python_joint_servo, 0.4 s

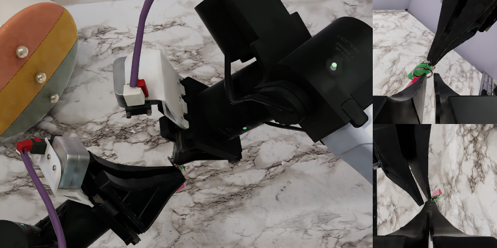R joints 33 111 121 -72 -41 -45, 309 2 263, -7 74 -67, 100 1 -9, 2. L joints -34 78 32 51 23 -31, 291 18 235, 55 -83 9, -75 -45 48, 12. Camera 142 0 754, 38 -2 -92, -10 -99 -2
right.servo_j([0.581, 1.941, 2.116, -1.254, -0.714, -0.779])
right.gripper.move(0.002)
left.servo_j([-0.597, 1.359, 0.566, 0.889, 0.395, -0.535])
left.gripper.move(0.012)

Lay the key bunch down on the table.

right.gripper.move(0.000)
left.servo_j([-0.602, 1.376, 0.581, 0.901, 0.389, -0.535])
